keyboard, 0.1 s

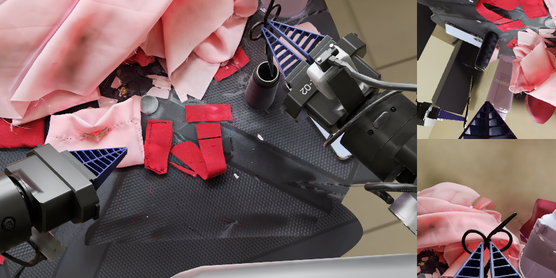R 77 641 299, -68 9 72, 69 -24 68, 9. L -116 716 155, 68 57 46, -71 35 62, 0. Camera 932, 0 97 24, 100 0 0

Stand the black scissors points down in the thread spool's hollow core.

R> d3 r1 i1 j1 x9
